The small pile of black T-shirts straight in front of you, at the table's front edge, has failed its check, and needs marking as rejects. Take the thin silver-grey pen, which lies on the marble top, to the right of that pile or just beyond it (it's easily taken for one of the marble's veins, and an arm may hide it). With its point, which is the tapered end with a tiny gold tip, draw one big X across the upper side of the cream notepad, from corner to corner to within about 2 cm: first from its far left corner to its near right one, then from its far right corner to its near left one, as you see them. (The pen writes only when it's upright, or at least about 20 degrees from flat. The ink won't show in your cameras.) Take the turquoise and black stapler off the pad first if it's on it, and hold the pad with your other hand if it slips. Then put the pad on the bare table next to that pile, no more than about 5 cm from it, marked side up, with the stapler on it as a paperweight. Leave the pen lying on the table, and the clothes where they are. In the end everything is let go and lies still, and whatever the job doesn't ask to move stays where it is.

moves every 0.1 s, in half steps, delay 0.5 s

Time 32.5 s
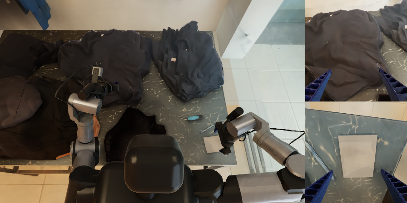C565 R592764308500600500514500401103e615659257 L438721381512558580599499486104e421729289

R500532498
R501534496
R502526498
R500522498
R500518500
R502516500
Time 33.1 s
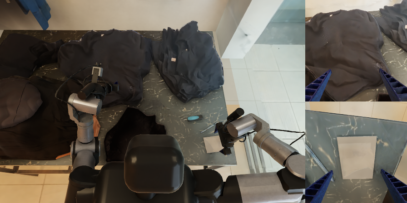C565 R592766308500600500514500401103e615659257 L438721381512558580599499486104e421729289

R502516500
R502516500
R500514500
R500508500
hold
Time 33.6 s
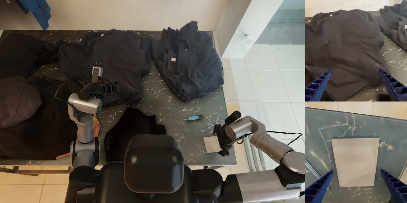C565 R592772307500600500514500401103e615662259 L438721381512558580599499486104e421729289

hold
hold
R502500502500500500476
R502500502500500500476
R500500500500500500487
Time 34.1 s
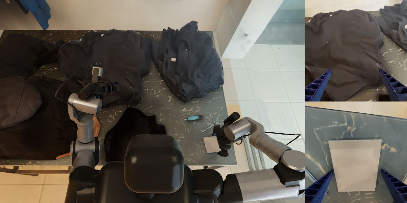C565 R592775307500600500514500401103e615663260 L438721381512558580599499486104e421729289

R500500500500500500490
R500500500500500500490
R500500500500500500490
R486480502
R471460504
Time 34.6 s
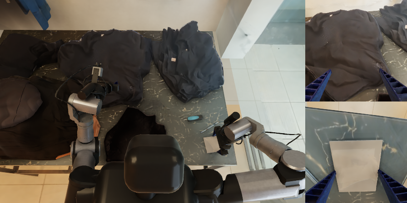C565 R592775307500600500513500401090e615663260 L438721381512558580599499486104e421729289

R448464513
R433482515
R423492513
R450494511
R452496511
R440498512
R423498513
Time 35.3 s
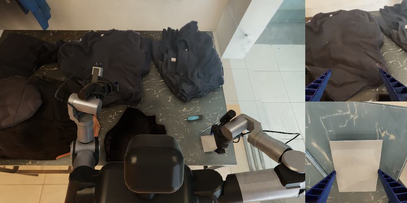C565 R587770308501600499512499401090e615662260 L438721381512558580599499486104e421729289

R450498511
R450496511
R439498514
R425498516
R452498511
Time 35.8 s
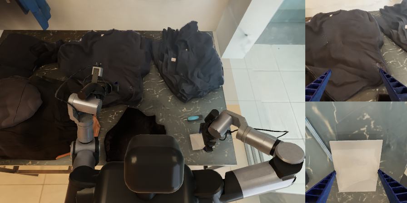C565 R571769310500600499512499401090e613667269 L438721381512558580599499486104e421729289

R460502508e486528526
R460506510e484532528
R456506508
R468504510
R475502508
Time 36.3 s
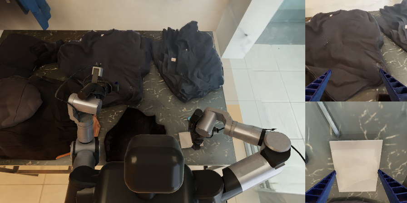C565 R554769313500600499513499401090e609673280 L438721381512558580599499486104e421729289

R485502506
R493508503
R497512504
R498514502
R498514502
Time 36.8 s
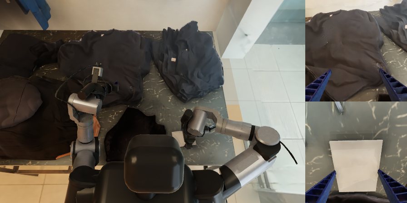C565 R545770314500600499514499401090e605679287 L438721381512558580599499486104e421729289

R498516502
R498512502
R500506502
hold
hold
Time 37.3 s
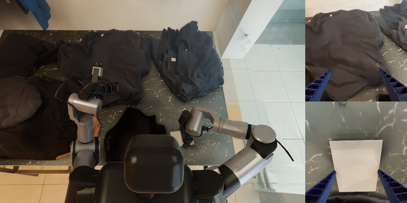C565 R543773315500600500514500401090e603681289 L438721381512558580599499486104e421729289

hold
R500500502500500500514
R500498500500500500509
R500498500500500500505
hold
R502478502
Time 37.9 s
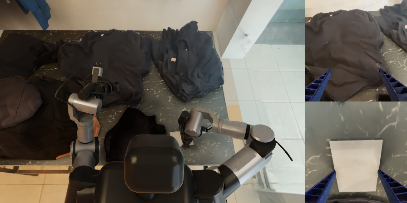C565 R543775315500600500514500401090e603682289 L438721381512558580599499486104e421729289

R501460504
R518450531
R533448549502498500500
R543462565
R542478563502500500500
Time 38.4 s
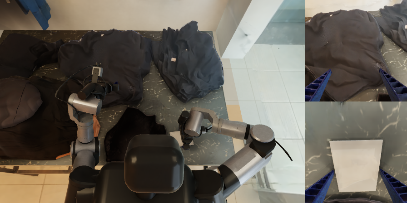C565 R543775315500600500513500401098e603682289 L438721381512558580599499486104e421729289

R539486552
R539488554
R538490556
R535490551500500500500
R520492531
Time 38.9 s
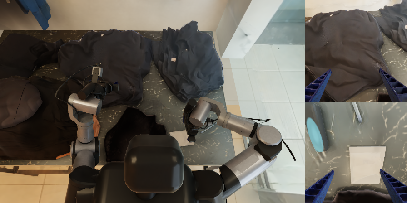C565 R548764323500600500515500401098e604676288 L438721381512558580599499486104e421729289

R515494524
R517496525
R518494527
R513494522
R510496518e497512504
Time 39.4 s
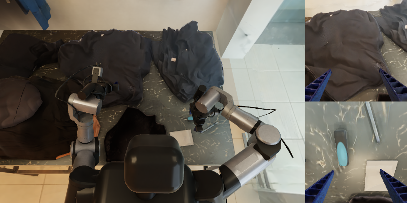C565 R559762336500600500516500401098e603676289 L438721381512558580599499486104e421729289

R508496513e498512502
R508498511
R508498513
R508498513
R505496509
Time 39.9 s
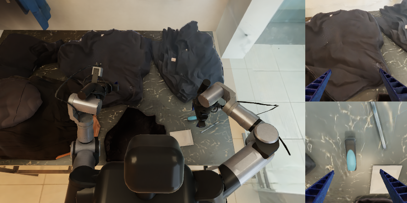C565 R562761342500600500516500401098e602676290 L438721381512558580599499486104e421729289

R501496504
hold
hold
hold
R498520502500500500462
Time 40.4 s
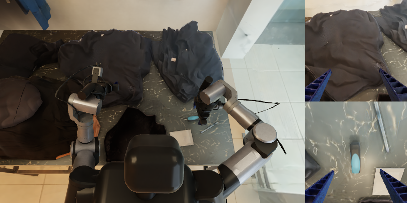C565 R565760345500600500516500401098e601678291 L438721381512558580599499486104e421729289

R498538502500500500462
R500544498500502500476
R502526498500502500495
R502520498
R502522500
R502522498
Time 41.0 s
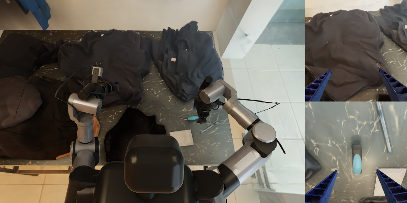C565 R564762346500600500516500401075e601679292 L438721381512558580599499486104e421729289

R500518498
R500516500
R502518498
R502518498
R502514498
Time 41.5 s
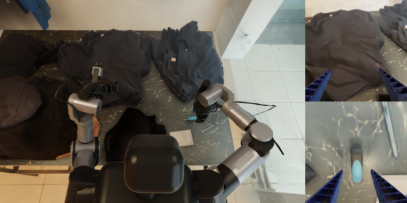C565 R565769345500600500515500401061e600682292 L438721381512558580599499486104e421729289

R500508500
hold
hold
hold
hold
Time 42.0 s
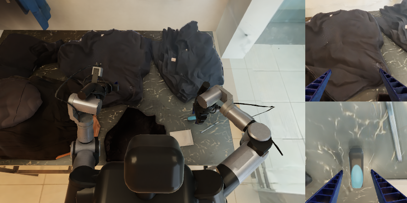C565 R565772345500600500515500401061e600684292 L438721381512558580599499486104e421729289

R502500500500502500460
R502500500500502500460
R500500500500500500465
R500500500500500500485
R500500500500500500487
R500500500500500500487
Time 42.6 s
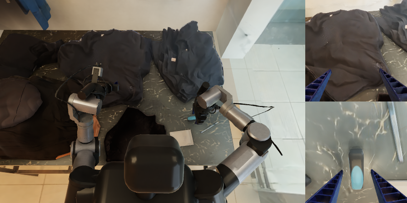C565 R564773345500600500515500401061e600684292 L438721381512558580599499486104e421729289

R500500500500500500487
R493478489
R485454480
R469460463
R459480450
R456490439
R472494458
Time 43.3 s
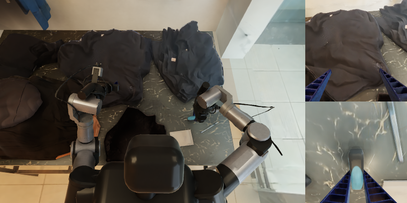C565 R564773345500600500514500401026e600684292 L438721381512558580599499486104e421729289

R470498457
R465500449
R454500437500500500490
R470500457
R475504464
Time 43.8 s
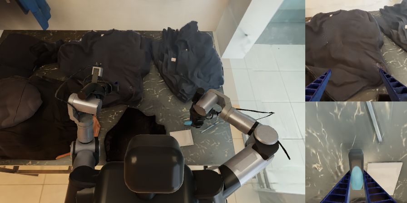C565 R557766334500600500514500401026e603679289 L438721381512558580599499486104e421729289

R477506466
R475508462e500518500
R478506471e500518500
R481504475
R488502484
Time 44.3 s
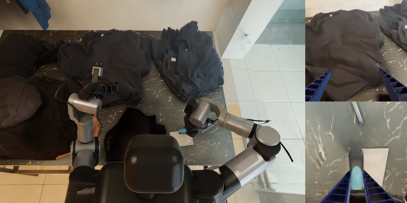C565 R549767323500600500513500401026e604679287 L438721381512558580599499486104e421729289

R493508491
R497512495
R499514496
R498514498
R498514498
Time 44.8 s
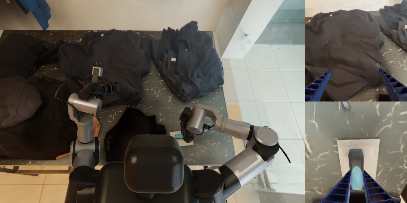C565 R544768316500600500513500401026e604681287 L438721381512558580599499486104e421729289

R498512498
R498506498
hold
hold
hold
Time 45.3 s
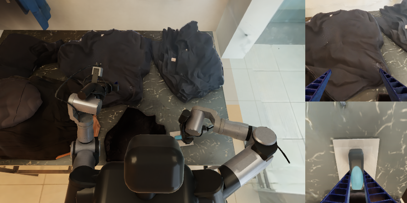C565 R543771315500600500513500401026e604683288 L438721381512558580599499486104e421729289

R500500502500500500530
R500498502500500500530
R500498500500500500521
hold
R500482500
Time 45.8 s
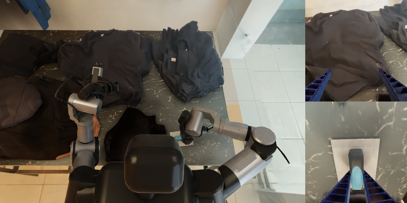C565 R543772315500600500513500401026e604684288 L438721381512558580599499486104e421729289

R500464500
R499436504
R500418502
R499416506
R499422504
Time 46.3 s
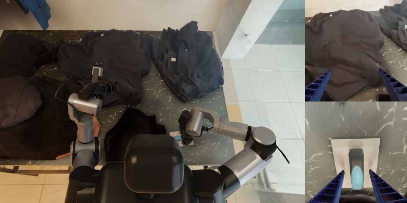C565 R543772315500600500513500401054e604683288 L438721381512558580599499486104e421729289

R501456504
R501486504
hold
hold
hold
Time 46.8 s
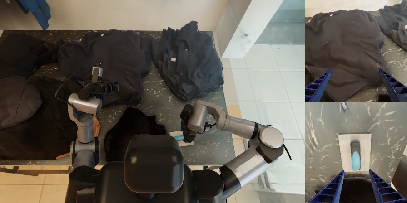C565 R543757314500600499513499401054e604676287 L438721381512558580599499486104e421729289

hold
hold
hold
hold
hold
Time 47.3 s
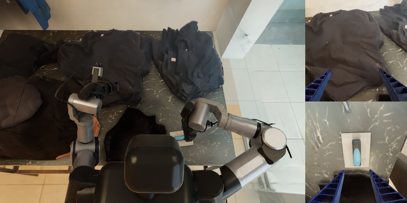C565 R543751315500600500513500401054e605673287 L438721381512558580599499486104e421729289

hold
hold
hold
hold
